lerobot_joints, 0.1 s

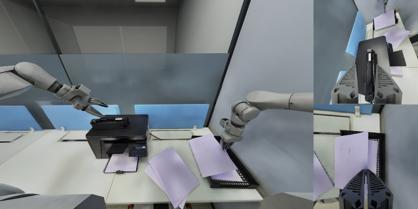R joints 51 -80 -140 -102 130 -57 -44, 286 -447 162, 10 -12 -99, -1 -99 12, 8. L joints 60 88 -4 -91 -28 0 -78, 392 381 403, 41 -49 -77, -90 -9 -42, 73. Base. Camera -120 25 714, 89 0 -46, 0 -100 0
{"right_j1.pos": 50.6, "right_j2.pos": -79.5, "right_j3.pos": -139.8, "right_j4.pos": -102.4, "right_j5.pos": 130.3, "right_j6.pos": -57.2, "right_j7.pos": -43.7, "right_grip.pos": 6, "left_j1.pos": 59.6, "left_j2.pos": 88.0, "left_j3.pos": -4.4, "left_j4.pos": -90.6, "left_j5.pos": -27.6, "left_j6.pos": 0.1, "left_j7.pos": -78.3, "left_grip.pos": 61, "forward.pos": 0.0, "left.pos": 0.0, "turn_left.pos": 0.0}

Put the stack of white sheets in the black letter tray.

{"right_j1.pos": 46.9, "right_j2.pos": -79.4, "right_j3.pos": -140.0, "right_j4.pos": -98.3, "right_j5.pos": 121.4, "right_j6.pos": -56.6, "right_j7.pos": -36.6, "right_grip.pos": 0, "left_j1.pos": 59.6, "left_j2.pos": 88.0, "left_j3.pos": -4.4, "left_j4.pos": -90.6, "left_j5.pos": -27.6, "left_j6.pos": 0.1, "left_j7.pos": -78.3, "left_grip.pos": 61, "forward.pos": -0.1, "left.pos": -0.1, "turn_left.pos": 0.0}
